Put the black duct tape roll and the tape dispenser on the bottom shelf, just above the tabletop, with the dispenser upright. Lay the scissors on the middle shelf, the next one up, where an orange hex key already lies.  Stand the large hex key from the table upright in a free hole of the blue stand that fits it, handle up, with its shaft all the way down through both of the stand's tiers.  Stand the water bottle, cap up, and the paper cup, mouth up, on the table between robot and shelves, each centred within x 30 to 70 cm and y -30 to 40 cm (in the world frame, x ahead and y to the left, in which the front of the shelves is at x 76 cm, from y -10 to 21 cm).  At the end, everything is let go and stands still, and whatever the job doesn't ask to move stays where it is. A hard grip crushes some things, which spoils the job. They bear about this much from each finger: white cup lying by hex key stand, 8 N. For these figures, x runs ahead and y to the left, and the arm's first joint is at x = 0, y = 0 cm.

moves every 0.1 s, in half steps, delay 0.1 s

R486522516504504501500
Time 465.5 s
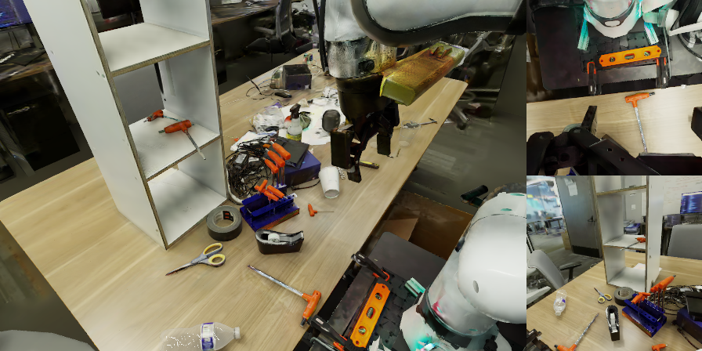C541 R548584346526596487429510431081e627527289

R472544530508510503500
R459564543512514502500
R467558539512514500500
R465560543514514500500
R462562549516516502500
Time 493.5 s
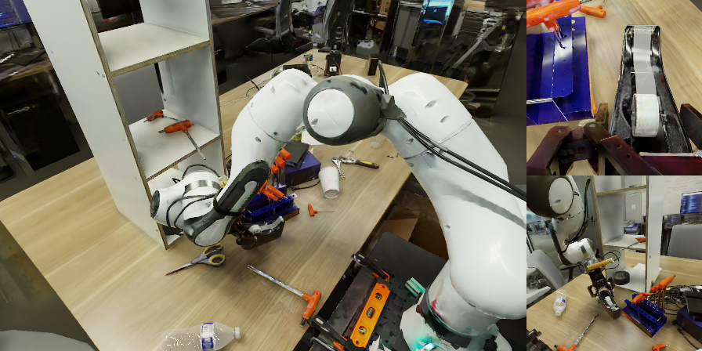C541 R496689402567566535547500412064e538564365

R443444529514442486490
R442452534514440486490
R441462540513440488490
R439470544511440491490
R438480552509440493490
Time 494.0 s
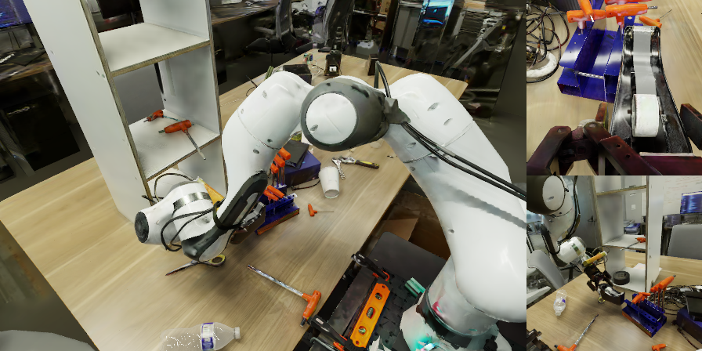C541 R484683406554560559574500432064e535562360

R439486558509438493490
R440494564509438495490
R440500566509438495490
R440506568508438497490
R438512570506438497490
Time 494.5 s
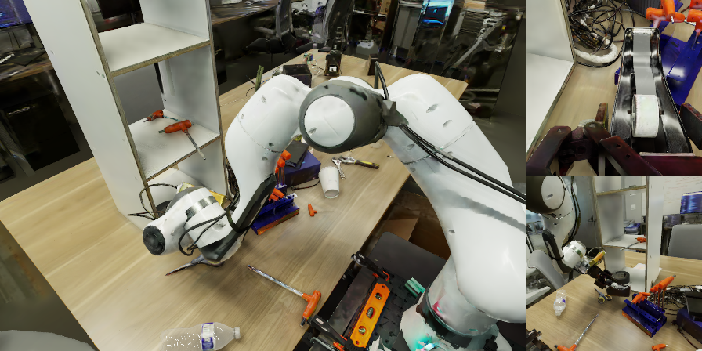C541 R473686416532557575593499462064e535562360

R439518572502442498490
R441522574500446498490
R448522567498456498490
R444524570496462499490
R437524573494464501490
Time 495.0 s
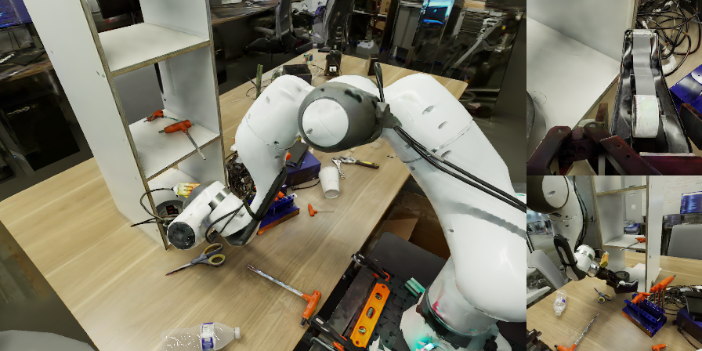C541 R464690428508558581600498492064e537563363

R425526578492464501490
R438522564496472501490
R436522567494474501490
R430524569494474501490
R423526574492472503490
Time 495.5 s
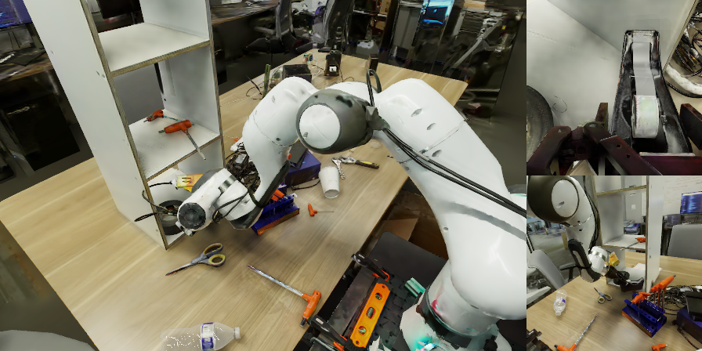C541 R456694440496564577600497508064e539569369

R434520565494478503490
R439520562494480503490
R444520553494482501490
R446520547494484501490
R451518541494488501490
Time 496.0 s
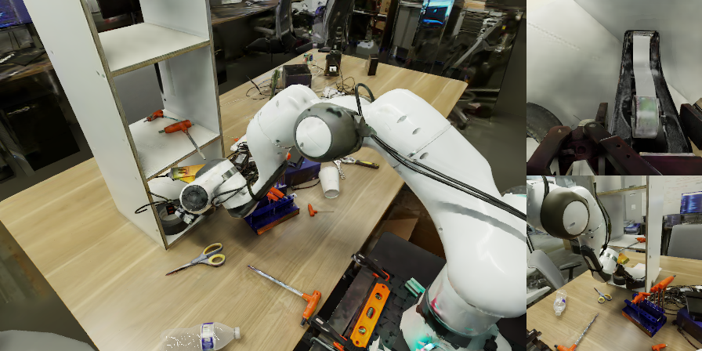C541 R448697451487567573598498519064e539578374

R454516534494490503490
R462516521494492503490
R472520514494492503490
R477526509496494502490
R479530507496494502490
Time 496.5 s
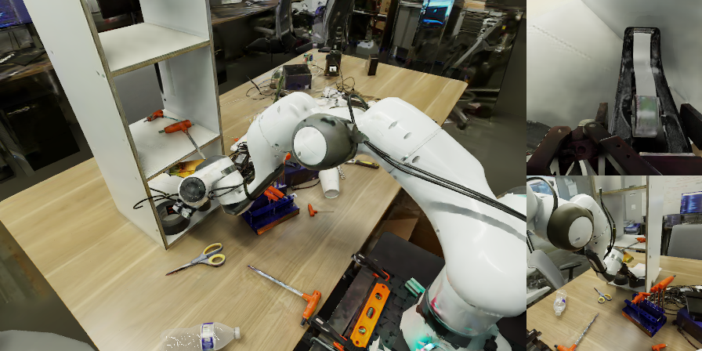C541 R443698456485569571597498523064e539584375

R481534506496494502490
R482532504494496503490
R484530502496496502490
R486530500496496502490
R488528500496496502490
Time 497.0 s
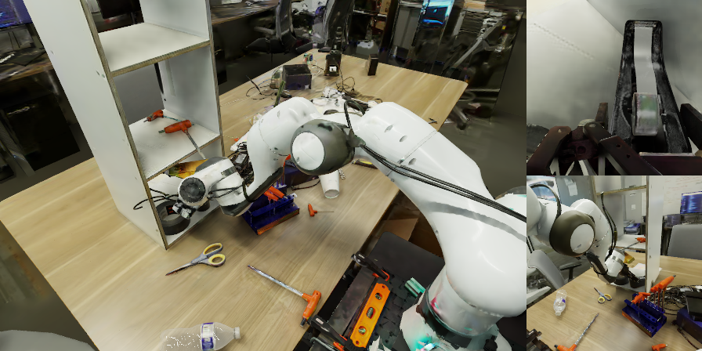C541 R442700457484569571597498523064e539588376

R490524497496496502490
R490524497496496502514
R492524497496496502513
R492524497496496502513
R491524495496496502508
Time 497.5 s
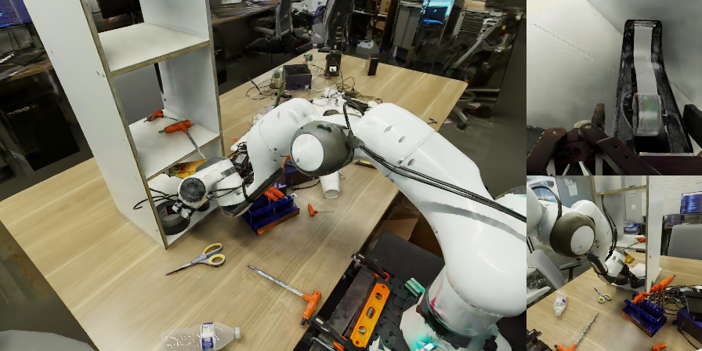C541 R442700457484569571597498524073e539589376

R493522495
R496516497
R498508498
hold
R498496500
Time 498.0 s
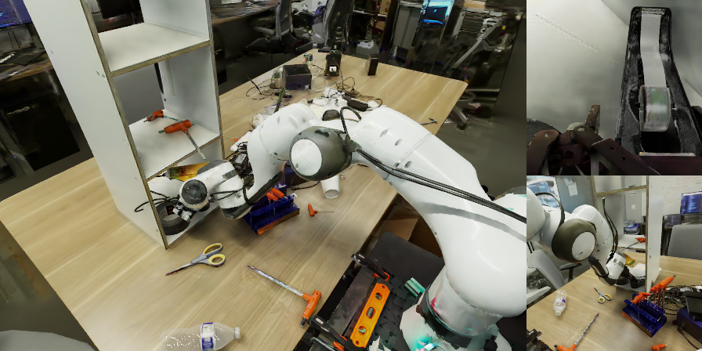C541 R441704457482570569597500525077e539592376

R500494500
R500496498
hold
hold
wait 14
R504498501
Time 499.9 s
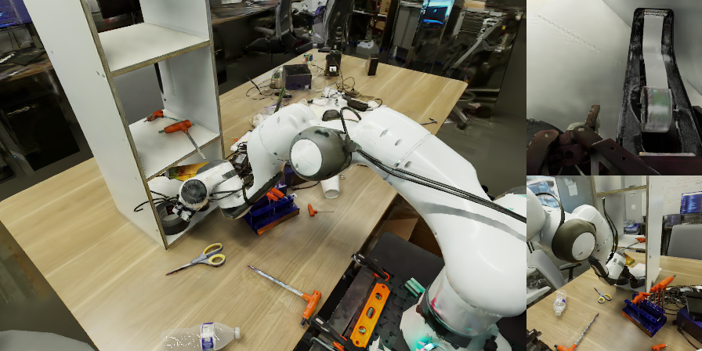C541 R440703457482570569597500525077e539592376

R502498502
R502498504
R502498504
R502498504
R502500504
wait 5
R506484487
R511468472
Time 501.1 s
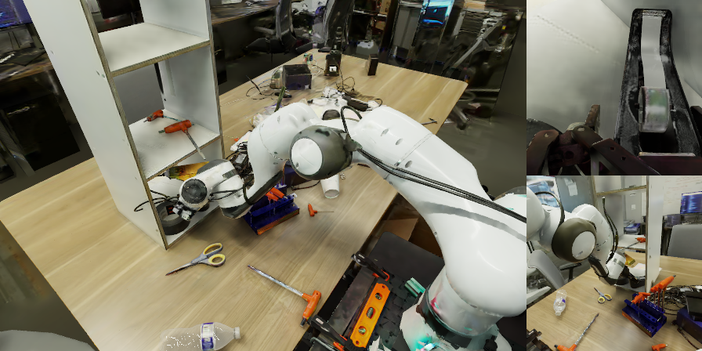C541 R441703457482570569597500525077e539590376

R518452451
R524440436
R535454423498502502500
R542472416499504504500
R549490409495508505500
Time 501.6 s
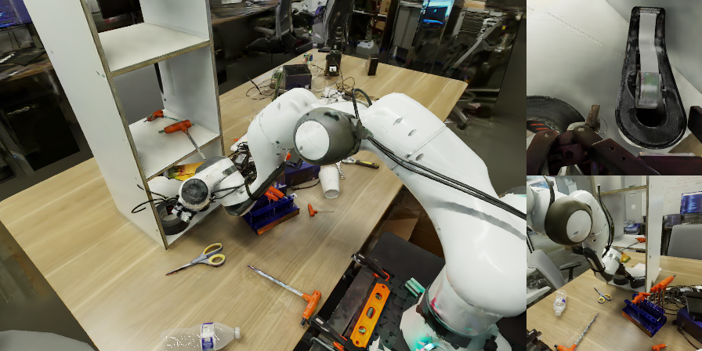C541 R443697448481571568596501526077e540580375

R553500407493510505500
R551502407491510507500
R538496433495508507500
R536494433487514508492
R535496429479520509492
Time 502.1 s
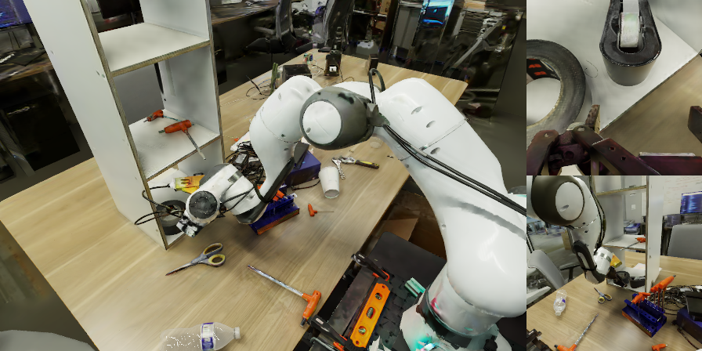C541 R451699432482574565597505522076e541569372

R530498432477520509493
R527500430469526510500
R526502432461530513500
R520502439453534514500
R515500446452534516500
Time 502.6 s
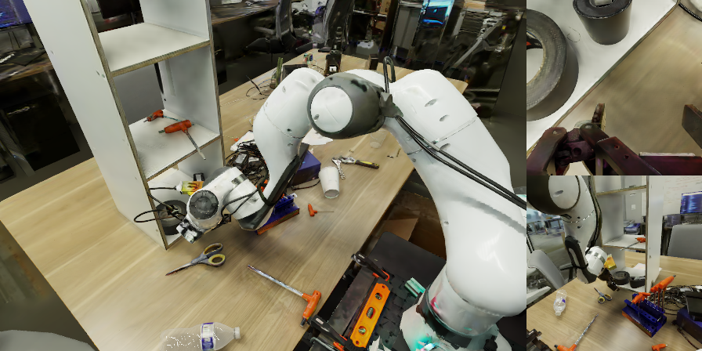C541 R457700419487583555599511507069e544563371

R508498455450534516493
R503496457450532516493
R497494462452532516491
R494494467452530518500
R490494469452532520486
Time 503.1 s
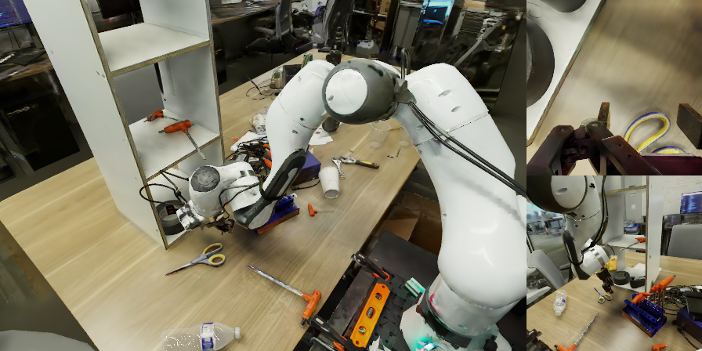C541 R461700411491594532597516481059e551561377

R486496472452532522489
R485498474453534524491
R481498474453534526500
R479498476453534526500
R477496481453536528500
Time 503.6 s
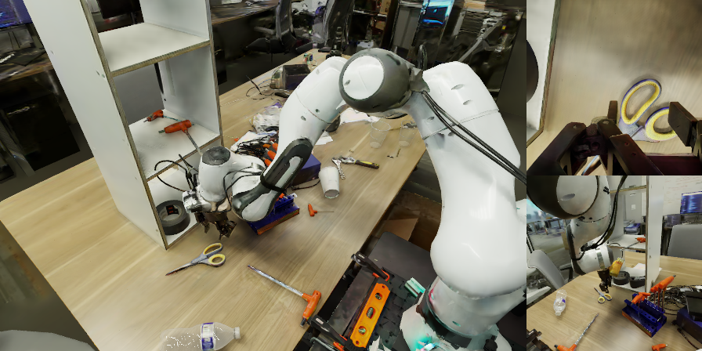C541 R463698404486599509589516456047e560562383

R476494485453536528500
R474492487453538528500
R475492491455538528500
R473490493455540530500
R473492495457540530500
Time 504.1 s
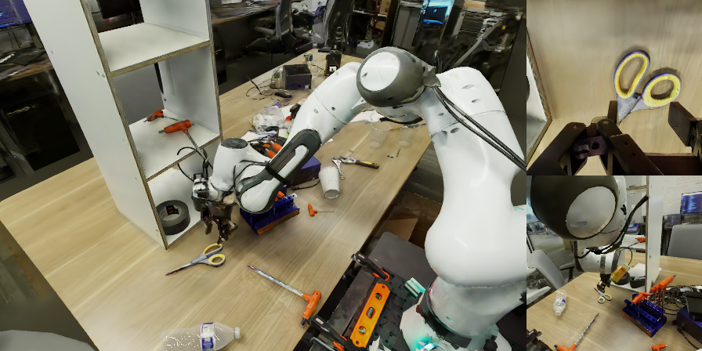C541 R463697399475596487575511434047e571567390

R473492497457540530500
R474494499458542532500
R474494503458542532500
R475496509469532526500
R478498515480522519500
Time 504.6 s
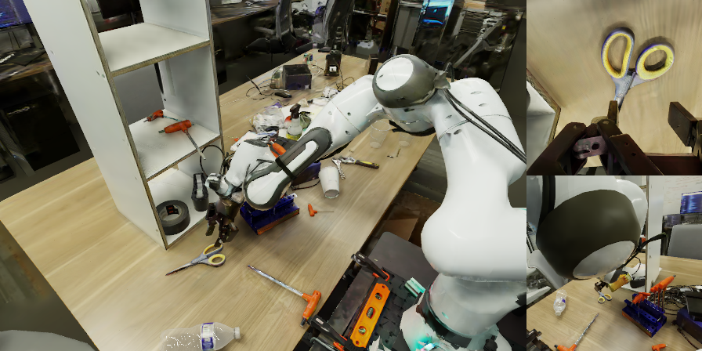C541 R462695396459587472557501418047e582574396

R476498517490514513500
R474496519495510511500
R476496521497508510500
R479498523499508508500
R485502522499506506500
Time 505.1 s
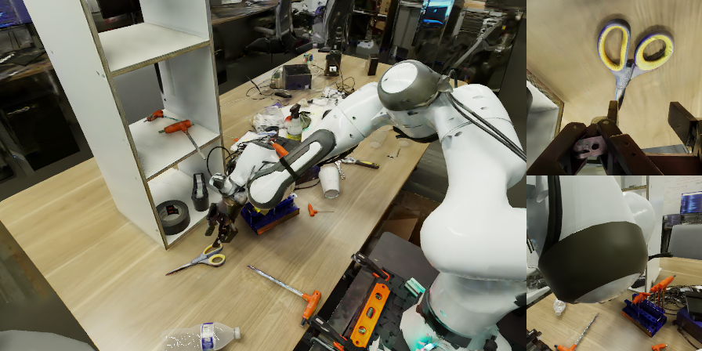C541 R461695395453583470553499415047e585578397

R488506518499504504500
R492506515
R495506509
R499504504
hold
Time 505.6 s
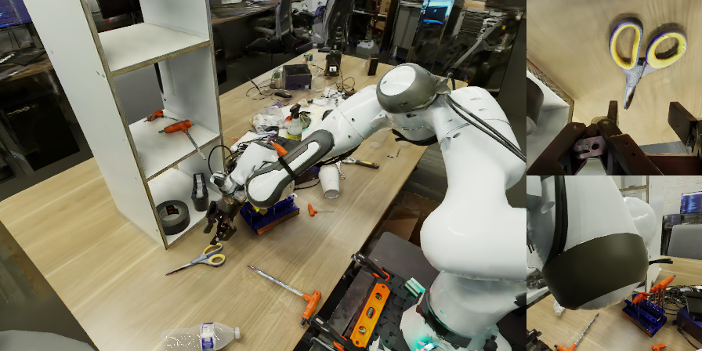C541 R459695398450581470551499414047e585580398

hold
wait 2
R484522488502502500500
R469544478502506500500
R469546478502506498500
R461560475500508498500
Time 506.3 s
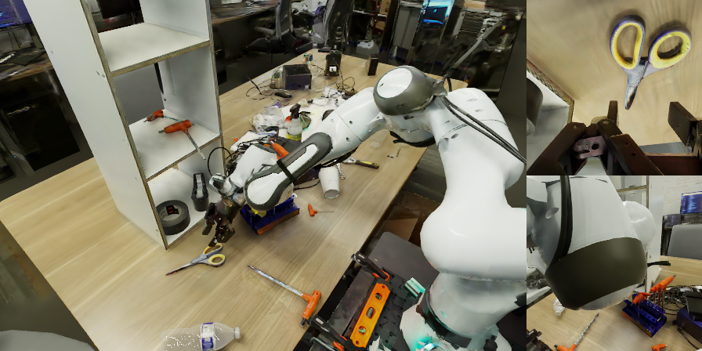C541 R457697396449581471550500414047e583582398

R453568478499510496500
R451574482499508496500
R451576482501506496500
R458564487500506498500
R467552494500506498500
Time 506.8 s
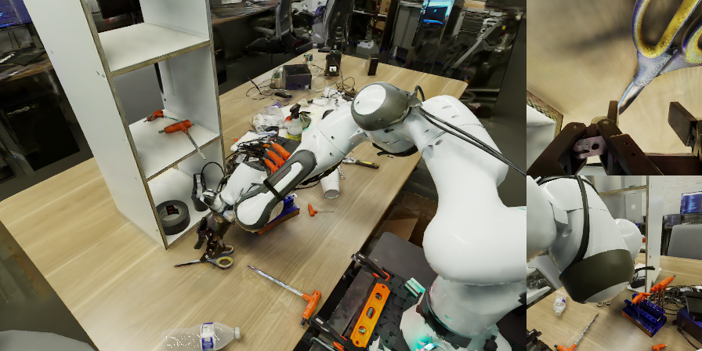C541 R450708391449581471549500413047e573589396

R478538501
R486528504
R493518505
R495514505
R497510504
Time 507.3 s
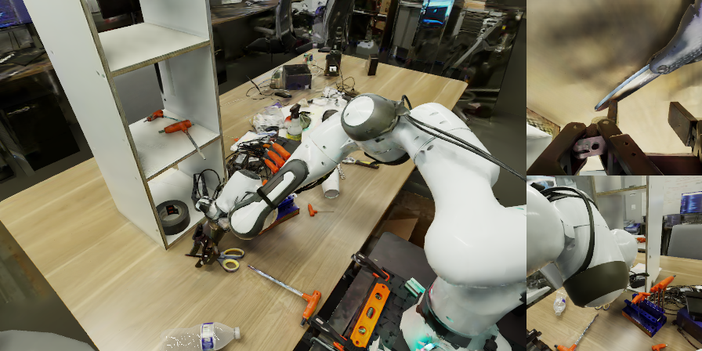C541 R447713390448581472548500412047e569594395

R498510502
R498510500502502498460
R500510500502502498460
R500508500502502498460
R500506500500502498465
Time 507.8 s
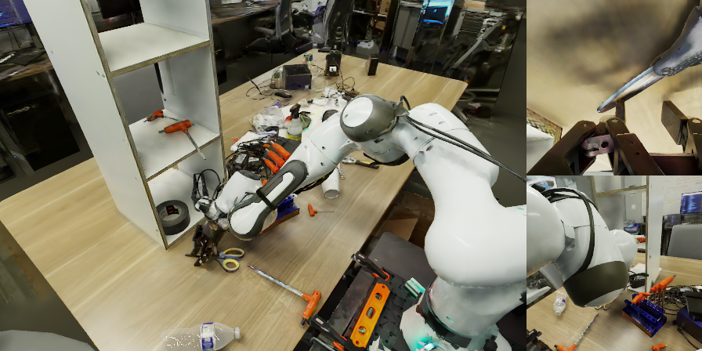C541 R446714390448581472547500412030e569594395

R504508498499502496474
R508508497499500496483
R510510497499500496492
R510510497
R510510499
